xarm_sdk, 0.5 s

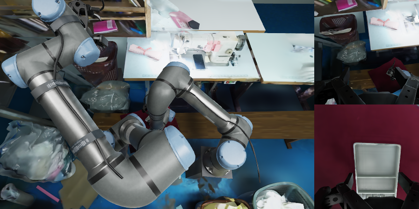R 341 84 -264, 0 -1 -100, 83 -56 0, 88. L 378 350 485, 49 3 -87, -2 -100 -4, 88. Camera -165 38 1011, 46 2 -89, 8 -100 1
right.set_servo_cartesian([341.2, 84.1, -263.8, 179.7, 0.3, 55.9])
right.set_gripper_position(849)
left.set_servo_cartesian([377.7, 349.9, 485.2, -177.1, -29.4, -2.7])
left.set_gripper_position(850)

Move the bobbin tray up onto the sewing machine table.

right.set_servo_cartesian([341.5, 83.4, -246.8, 179.7, 0.2, 55.5])
right.set_gripper_position(656)
